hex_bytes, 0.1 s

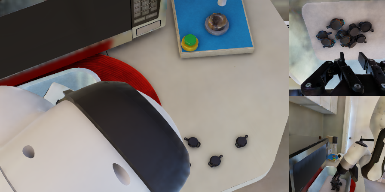R -194 899 399, -15 88 44, -94 1 -33, 37. Camera 954, 0 88 47, 100 0 0

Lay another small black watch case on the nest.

7F07B77A681E7EC83D94A
